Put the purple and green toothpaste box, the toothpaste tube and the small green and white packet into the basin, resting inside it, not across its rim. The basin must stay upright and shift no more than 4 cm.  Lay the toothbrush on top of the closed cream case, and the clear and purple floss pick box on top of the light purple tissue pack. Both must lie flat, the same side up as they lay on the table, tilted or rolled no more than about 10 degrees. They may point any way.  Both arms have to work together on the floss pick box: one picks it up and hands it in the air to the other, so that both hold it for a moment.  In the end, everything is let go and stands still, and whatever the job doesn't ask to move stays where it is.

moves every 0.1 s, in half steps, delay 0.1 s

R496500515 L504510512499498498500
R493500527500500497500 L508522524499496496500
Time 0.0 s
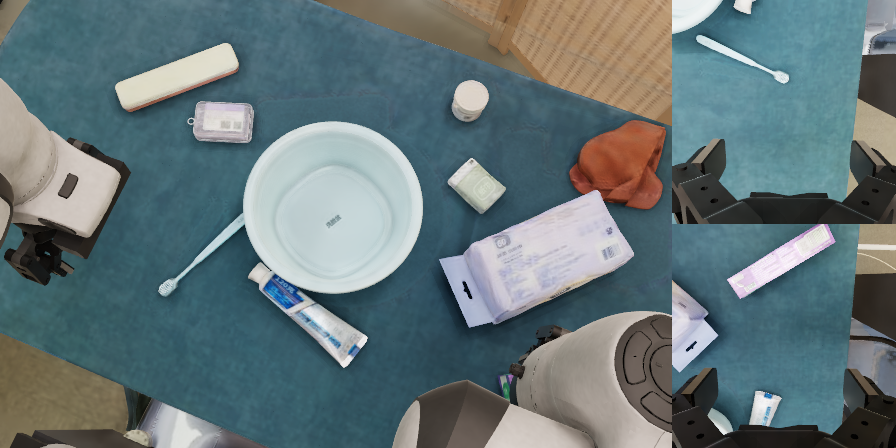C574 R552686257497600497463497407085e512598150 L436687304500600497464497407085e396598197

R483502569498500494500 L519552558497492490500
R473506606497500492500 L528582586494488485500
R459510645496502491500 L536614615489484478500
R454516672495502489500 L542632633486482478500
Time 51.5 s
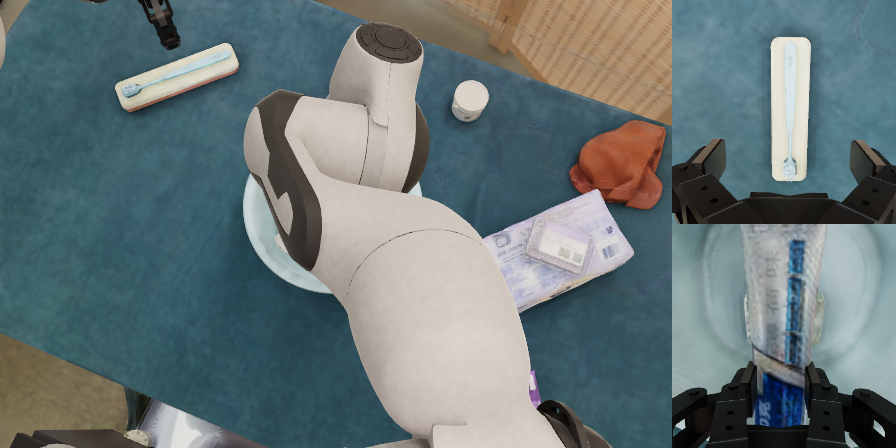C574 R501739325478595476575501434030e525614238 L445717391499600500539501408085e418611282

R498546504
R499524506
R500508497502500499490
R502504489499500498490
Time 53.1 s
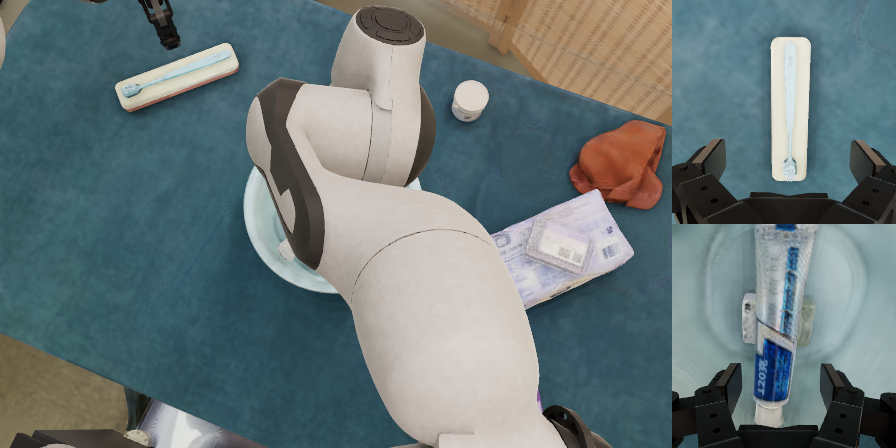C574 R506726325484596477583500444054e526610233 L445717391499600500539501408085e418611282

R617488354514458492512
R627512341517458493512
R629524337520460493508
R626528337521460495500
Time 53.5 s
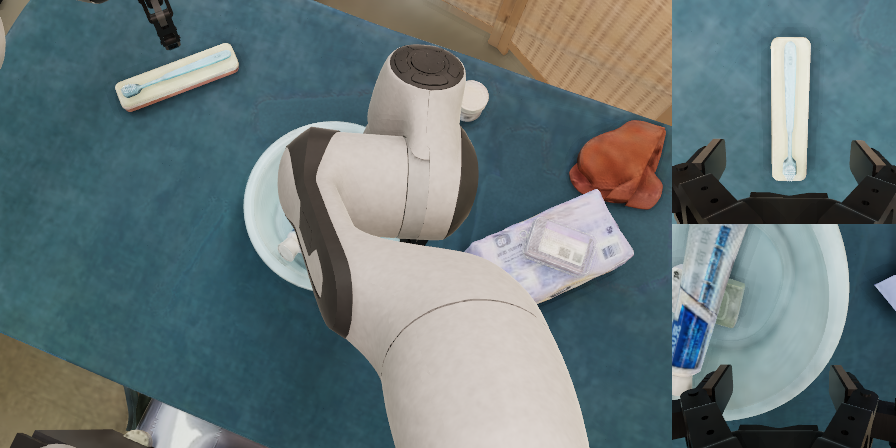C574 R524726308492597479593499463066e528601220 L445717391499600500539501408085e418611282

R625526338521462495500
R623524342522462496500
R622522345522462496500
R621522346522460496500
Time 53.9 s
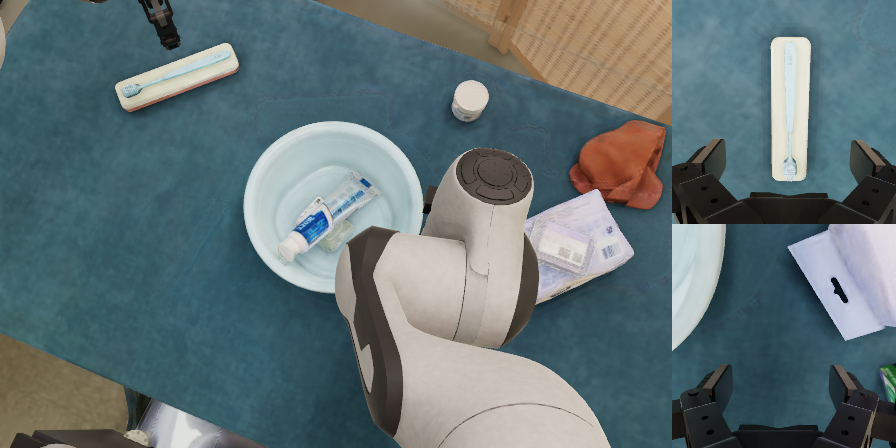C574 R543732287497599484598500482066e529595206 L445717391499600500539501408085e418611282

R619522347523460498500
R616524350523460498500
R607522358522464499500
R598520370520466500500
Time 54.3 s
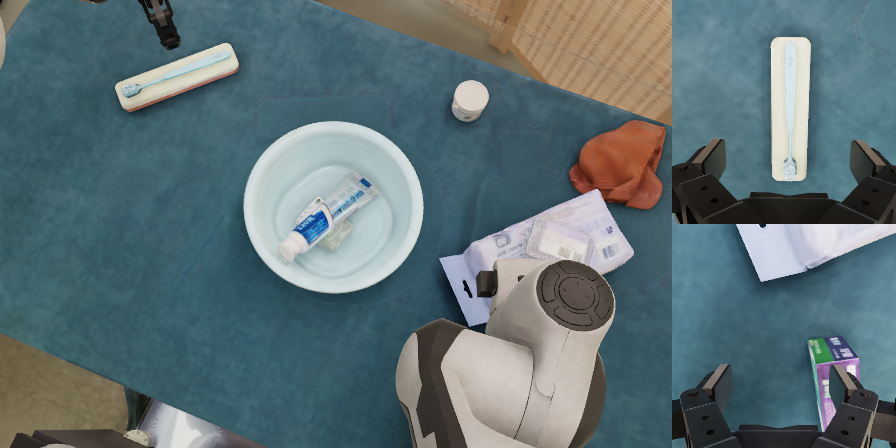C574 R563737266499600492600501502066e530592196 L445717391499600500539501408085e418611282

R571512400517474500500
R549506428514480499500
R521500460512488499500
R505498479510492497500
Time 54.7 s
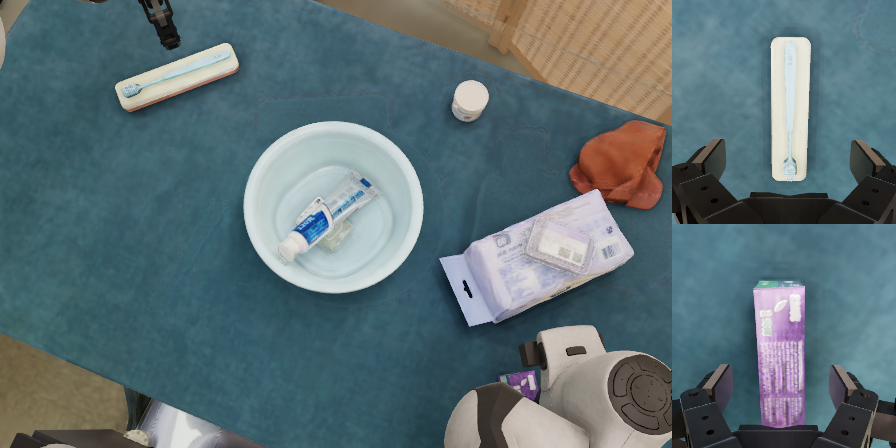C574 R573739254499600496599502513066e532591190 L445717391499600500539501408085e418611282

R496496491509496499500
R496496491509498499500
R496496491509500499500
R496496491509502499500
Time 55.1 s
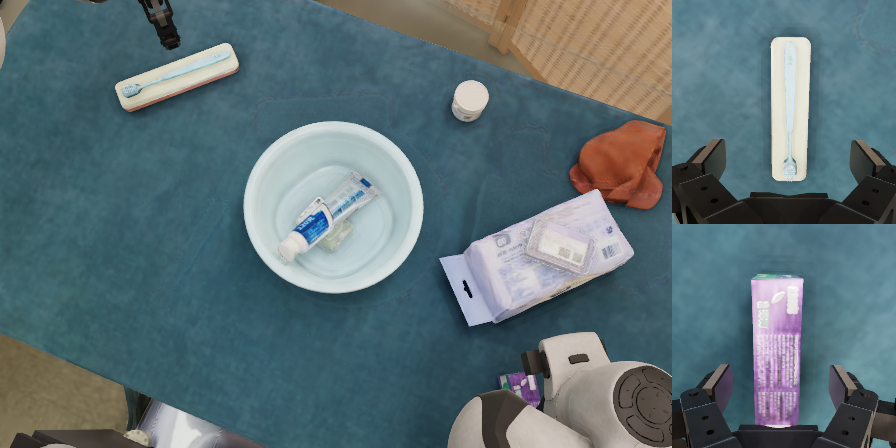C574 R574739254499600497599501516066e532591189 L445717391499600500539501408085e418611282

R494496492506502498500
R494496495
R494496499
hold
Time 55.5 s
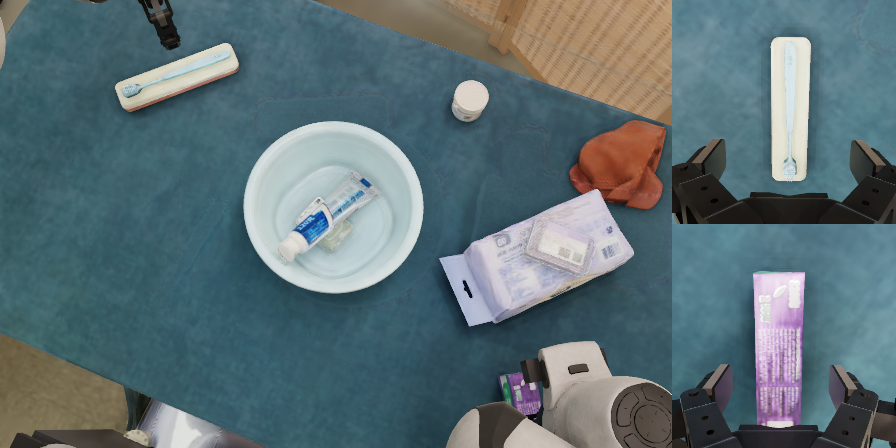C574 R573738252500600500599500515066e531591187 L445717391499600500539501408085e418611282

hold
R501502504
R502504503
R501504502
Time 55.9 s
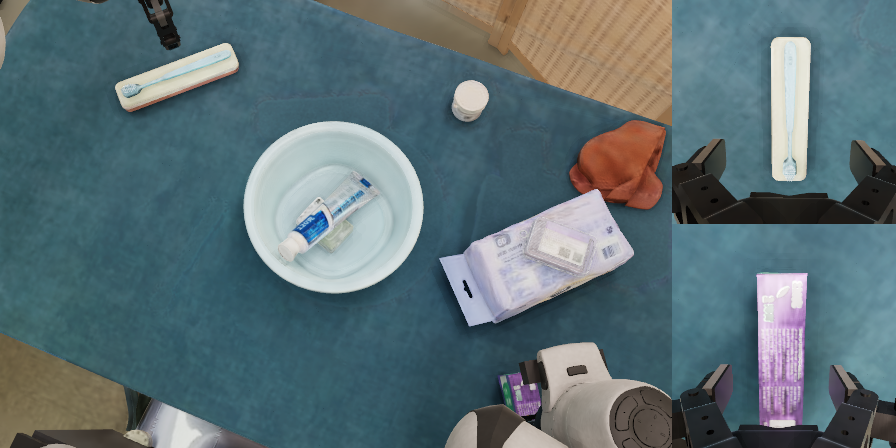C574 R573738252500600501599500515066e531591186 L445717391499600500539501408085e418611282

R503504500
R503504500
R503504500
R501504502
R507514510502500499500
R510524517505500496500
R509546516
R505566511
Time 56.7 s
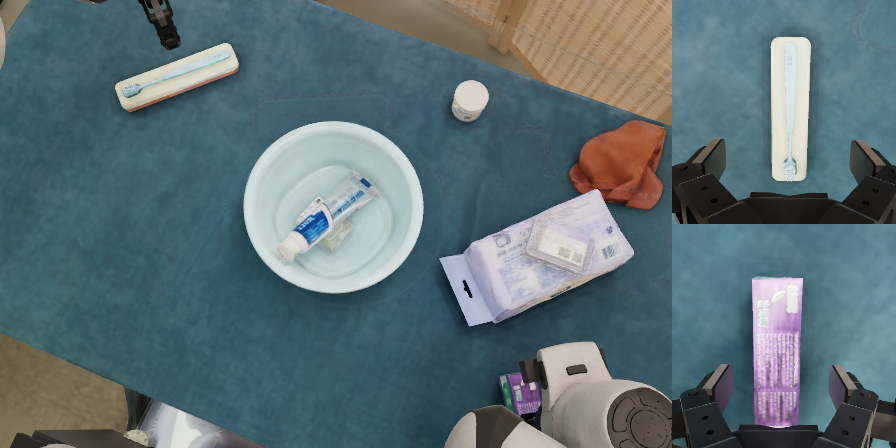C574 R574740254502600503599497515066e532591190 L445717391499600500539501408085e418611282

R502566506
R500558503
R498538497495500504500
R497520492495500506500
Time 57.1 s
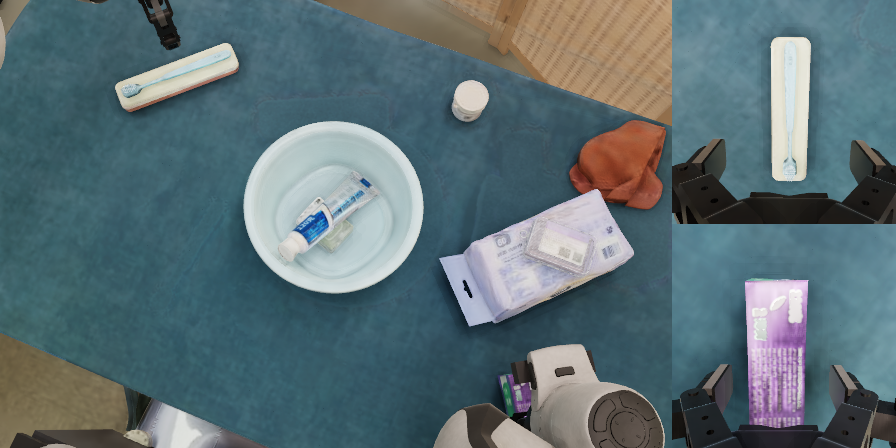C574 R573748253502600502599498515066e536593198 L445717391499600500539501408085e418611282

R498506497496500505460
R500500500498500504460
R498498501498500504460
R498498501498500504460
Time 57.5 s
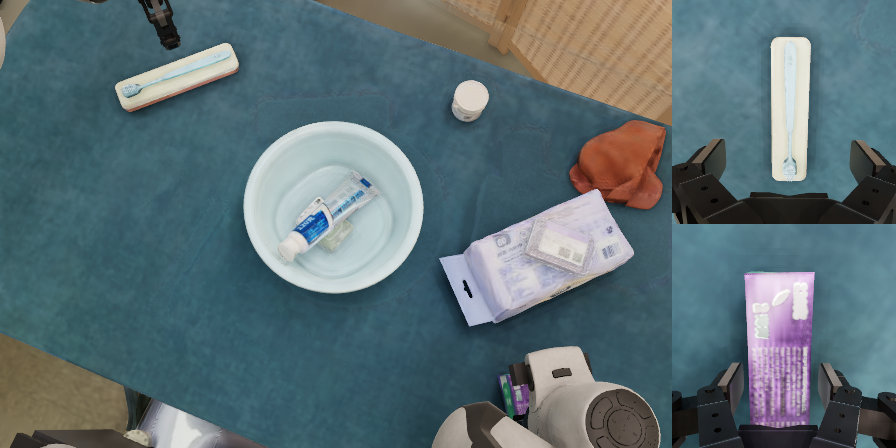C574 R573749253502600501599498514042e537594201 L445717391499600500539501408085e418611282

R498498501498500504460
R498498501498500504468
R498500501498498504470
R498500501498498504470
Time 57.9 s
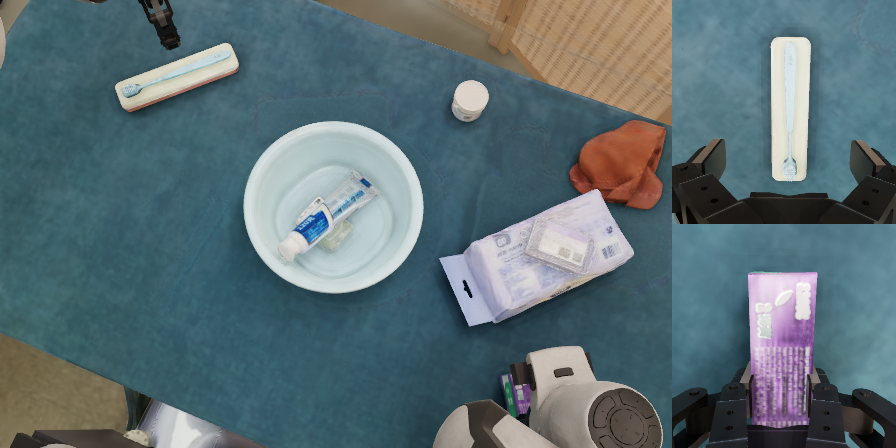C574 R573749253501600500599499514030e537594200 L445717391499600500539501408085e418611282

R498500501498498501470
hold
hold
hold
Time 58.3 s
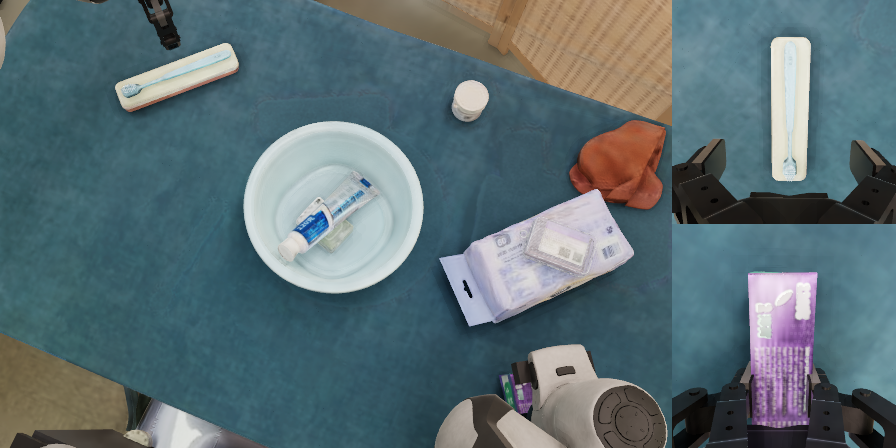C574 R573749253500600500599500515030e536593199 L445717391499600500539501408085e418611282

hold
R498484501
R500468500
R498420501500496503490
R498374501500492503490
R482344526499484506490
R464330546499476508490
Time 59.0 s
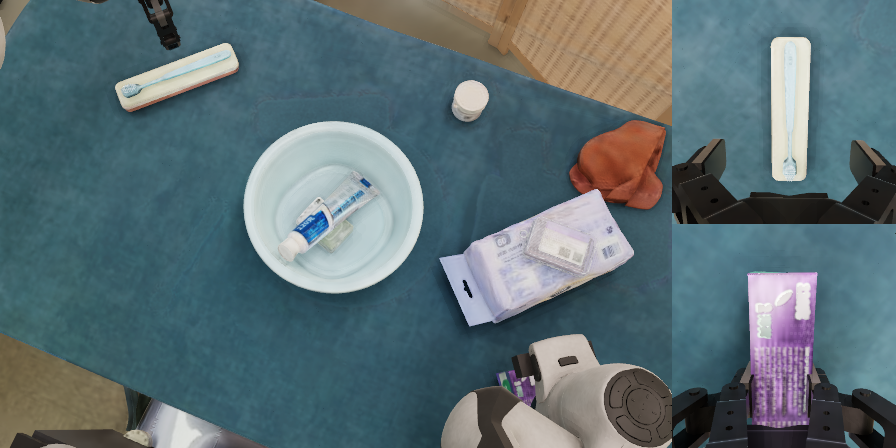C574 R572739255496600496598504521030e532592191 L445717391499600500539501408085e418611282

R431358579497470510490
R407392607495466511490
R388436628494466512490
R382468640492468513490
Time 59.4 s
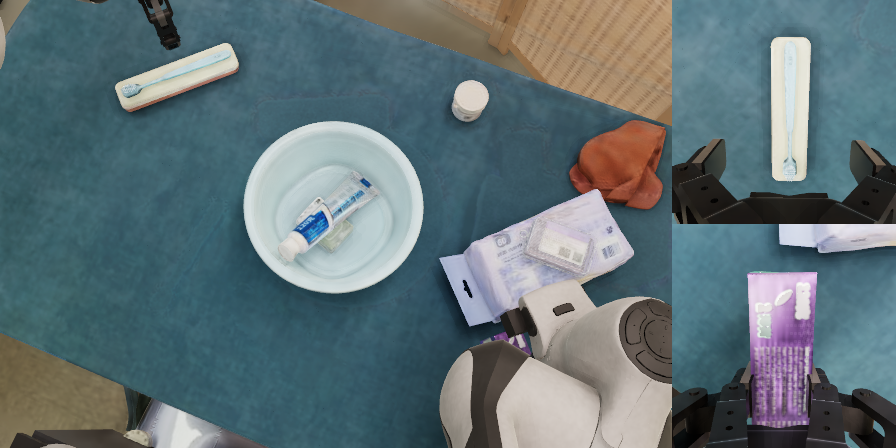C574 R560719269493600494593509536030e527591182 L445717391499600500539501408085e418611282

R386488646489470513490
R393500652488470511490
R398502655485472511490
R400502659485472511490
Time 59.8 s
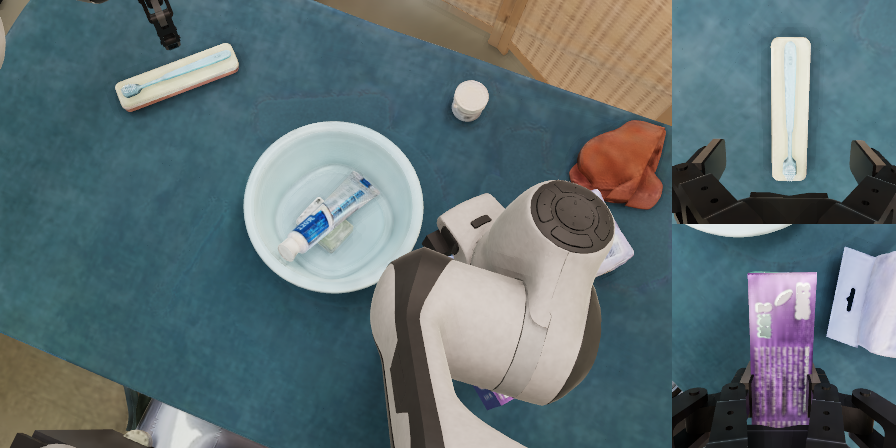C574 R540715289489599488585515550030e527592196 L445717391499600500539501408085e418611282

R401500663485472511490
R400498666485472511490
R399498667487472509490
R397500668487472509490
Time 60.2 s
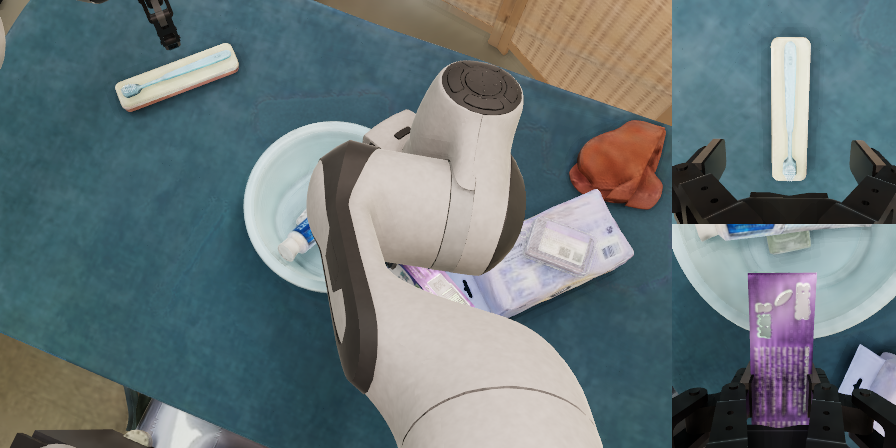C574 R523714311488597479576522562030e526599216 L445717391499600500539501408085e418611282

R402512662487474509490
R410524656487476509490
R443538623489482505490
R472548592492488503490
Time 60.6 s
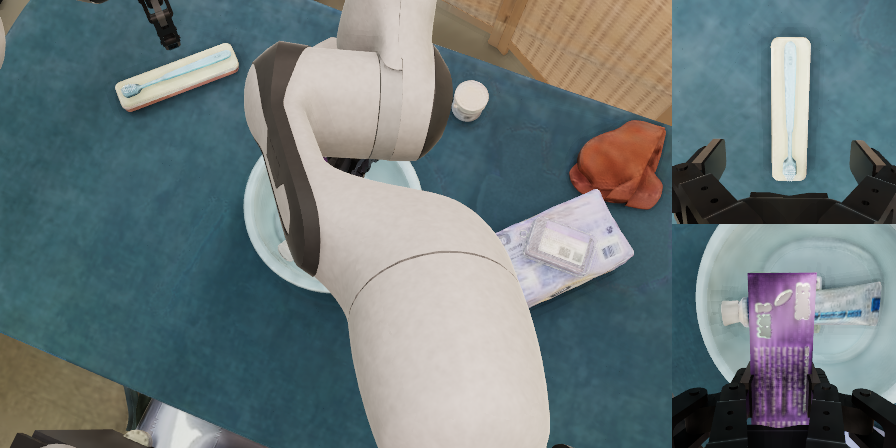C574 R505715330486595472566530569030e523610234 L445717391499600500539501408085e418611282

R501536556496492501490
R515518534
R521500522
R521490515
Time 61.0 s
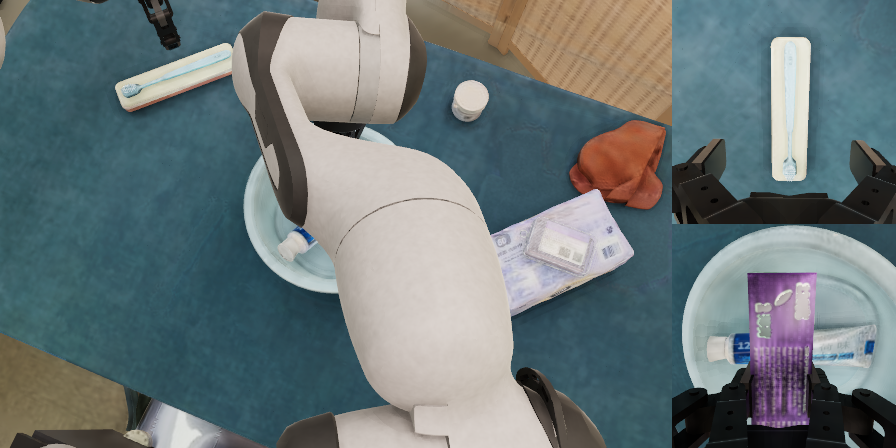C574 R503721336486594469563533570030e522618243 L445717391499600500539501408085e418611282

R521488512
R521492509
R520496508
R517500503
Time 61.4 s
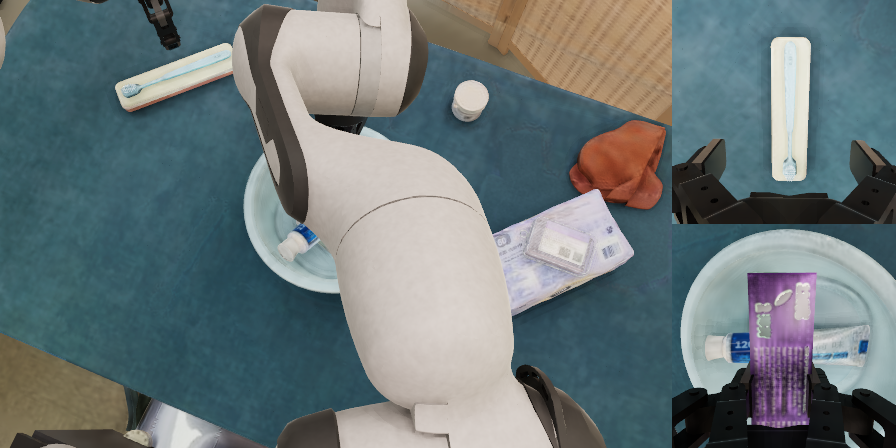C574 R504720337487594470563532571030e523619243 L445717391499600500539501408085e418611282

R511502502
R503504500
hold
hold
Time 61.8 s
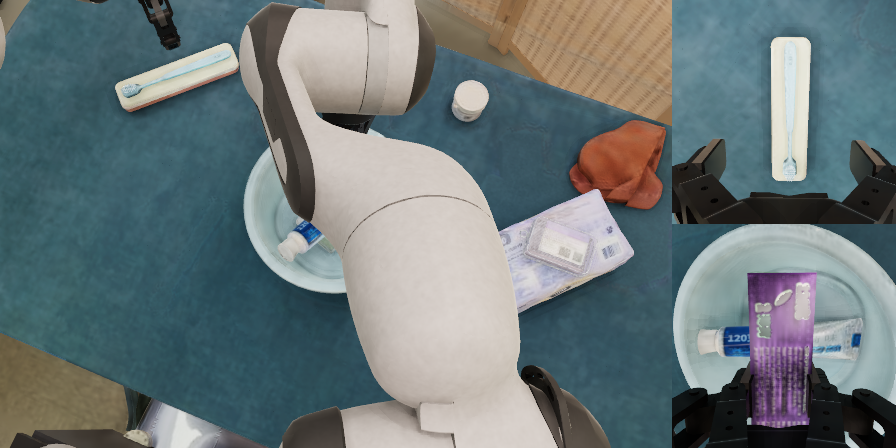C574 R506720337487594470563531571030e523619243 L445717391499600500539501408085e418611282

hold
hold
hold
hold
hold
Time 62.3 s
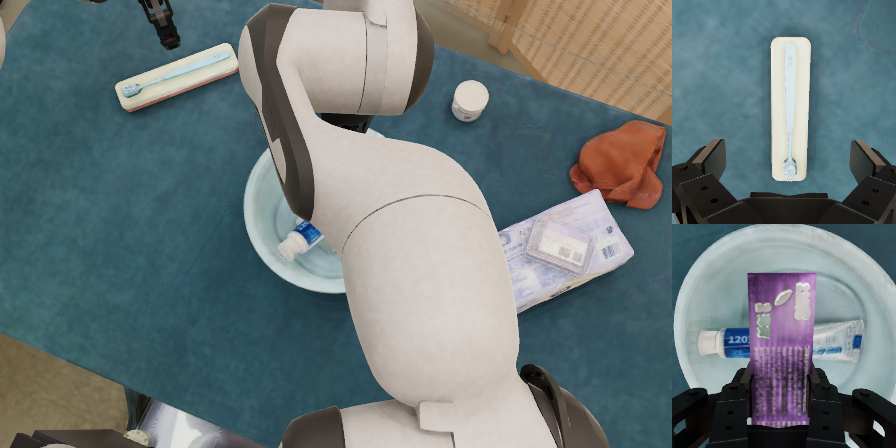C574 R505720337487594470563532571030e523619244 L445717391499600500539501408085e418611282

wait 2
R499516506504500499490
R499532513507502500490
R500568510507502500490
R499600506506500501490
R500600500
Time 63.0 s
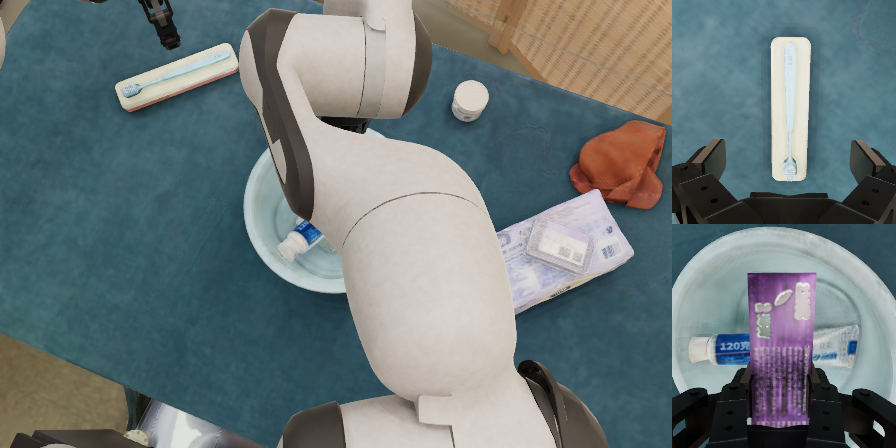C574 R505726339487595471563530571030e523621245 L445717391499600500539501408085e418611282

R499586498
R500556500
R500532503
R501512494503502500490
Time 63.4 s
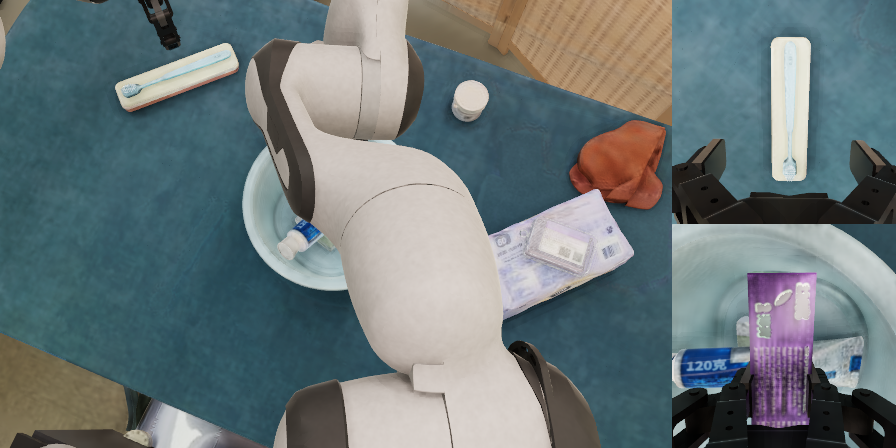C574 R505737338487595470563531571030e523625248 L445717391499600500539501408085e418611282

R502502489499502498490
R502500489499502498524
R502500489499502498524
R502500489499502498524
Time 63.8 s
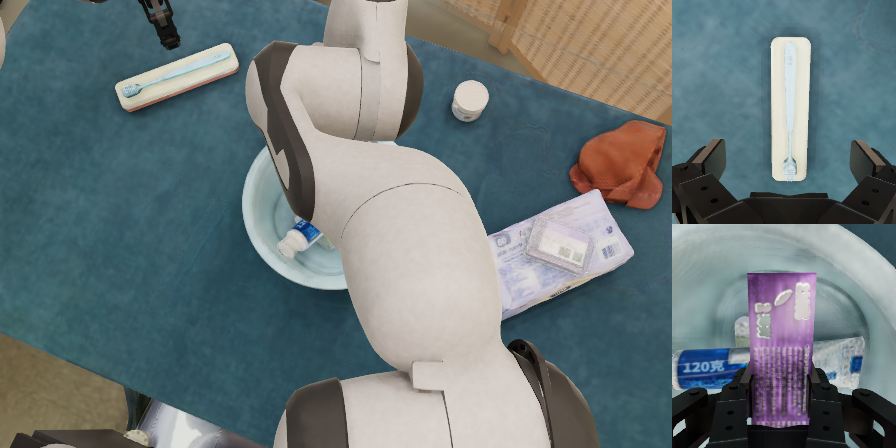C574 R505737338487595470563531571038e523625248 L445717391499600500539501408085e418611282

R502500489499502498516
R503482493500502500506
R504464499
R506416505511500492500
